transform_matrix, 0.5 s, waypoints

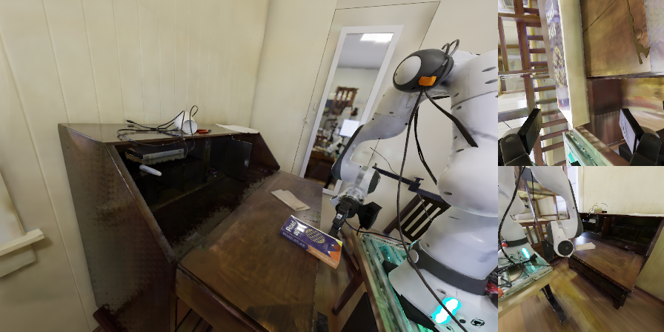R 225 -109 16, 35 85 -39, -13 -37 -92, 85. Camera 391 488 385, 32 -89 -32, -91 -38 17
matrix: 0.929 -0.130 0.346 0.225 -0.369 -0.370 0.853 -0.109 0.017 -0.920 -0.391 0.016; gripper: 0.085

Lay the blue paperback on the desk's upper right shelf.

matrix: 0.932 -0.144 0.333 0.239 -0.363 -0.377 0.852 -0.054 0.003 -0.915 -0.404 0.010; gripper: 0.084
